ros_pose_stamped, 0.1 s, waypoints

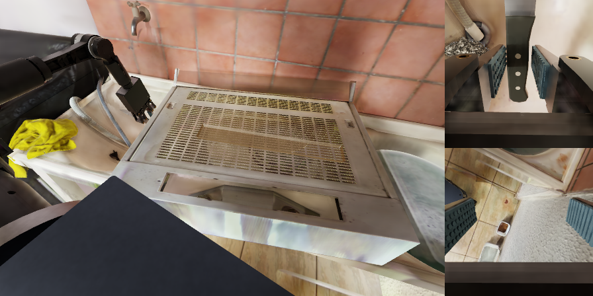R 355 -499 259, 30 -1 -95, 60 -77 20, 84. L 536 667 -52, 26 2 -97, 96 12 26, 26. Base. Head 32 47. Camera 100 31 528, 58 37 -72, 54 -84 0
right_pose: {position: {x: 0.3547, y: -0.4989, z: 0.2587}, orientation: {x: 0.931, y: 0.331, z: 0.144, w: 0.054}}
right_gripper: {position: 0.0844}
left_pose: {position: {x: 0.5362, y: 0.6673, z: -0.0525}, orientation: {x: 0.657, y: 0.742, z: 0.096, w: 0.089}}
left_gripper: {position: 0.0262}
base: {forward: 0.0000, left: 0.0000, turn_left: 0.000}
head: {pan: 0.564, tilt: 0.813}

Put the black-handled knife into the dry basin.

right_pose: {position: {x: 0.3542, y: -0.4991, z: 0.2583}, orientation: {x: 0.931, y: 0.331, z: 0.144, w: 0.054}}
left_pose: {position: {x: 0.5218, y: 0.6676, z: -0.1085}, orientation: {x: 0.656, y: 0.744, z: 0.094, w: 0.088}}
left_gripper: {position: 0.0198}
head: {pan: 0.561, tilt: 0.814}
